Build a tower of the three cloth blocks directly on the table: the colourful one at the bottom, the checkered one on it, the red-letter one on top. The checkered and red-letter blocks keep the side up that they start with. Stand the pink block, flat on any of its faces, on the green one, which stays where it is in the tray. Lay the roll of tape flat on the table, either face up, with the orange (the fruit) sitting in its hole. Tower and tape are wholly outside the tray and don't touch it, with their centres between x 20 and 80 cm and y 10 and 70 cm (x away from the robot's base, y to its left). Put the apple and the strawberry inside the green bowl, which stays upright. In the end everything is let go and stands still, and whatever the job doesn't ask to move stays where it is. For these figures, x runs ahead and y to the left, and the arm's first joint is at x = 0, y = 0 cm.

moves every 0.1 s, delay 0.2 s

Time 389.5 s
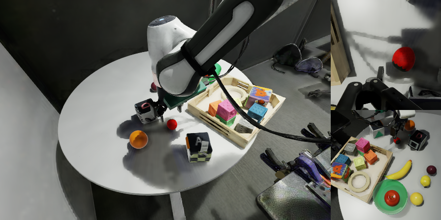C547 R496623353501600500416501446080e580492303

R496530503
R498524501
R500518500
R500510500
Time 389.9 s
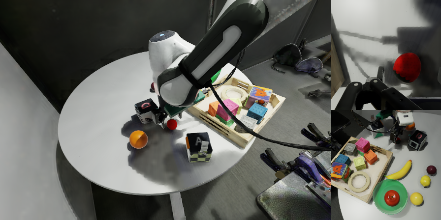C547 R496633353501600500416501446080e577496305

R500504500
hold
hold
hold
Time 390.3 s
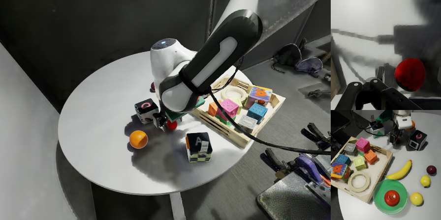C547 R496636353501600500416501446080e576498305

hold
hold
hold
hold
hold
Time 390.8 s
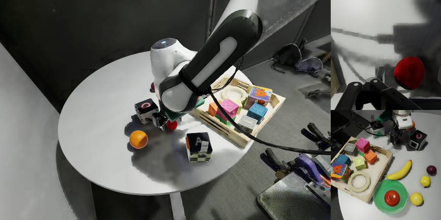C547 R496636353500600500416501446080e576498305

hold
R502499499500500500460
R502499499500500500460
R501499499500500500460
R501498499500500500460
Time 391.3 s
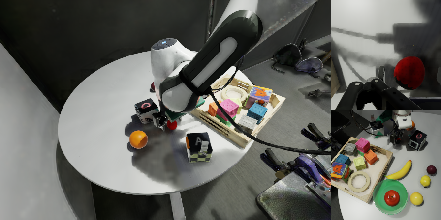C547 R496636353500600500416500446068e576498305

R501498499500500500460
R501498500500500500460
R501498500499500500460
R501498500499500500462
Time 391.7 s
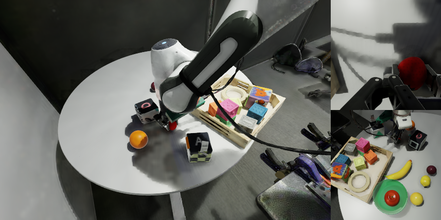C547 R496636353500600501416500446039e576498305

R501498500499500500462
R501499499499500500462
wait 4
R502490500
R505480500
R511465508
R517453515
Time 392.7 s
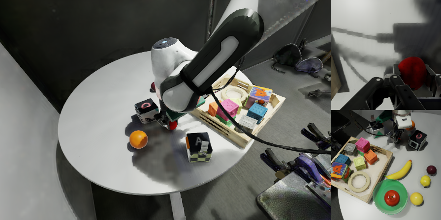C547 R496634354500600501416500446039e578496305

R529450532499498500490
R540452545499496500490
R549463556499496500490
R553474561499495500490
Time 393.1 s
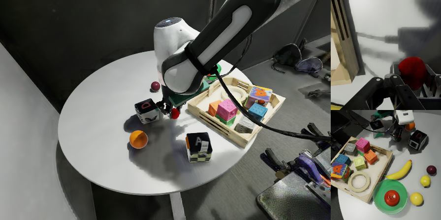C547 R502620362500600501417501445039e584490306

R553484562499495500490
R551489561498495500490
R548491561498495500490
R545491562498495501490
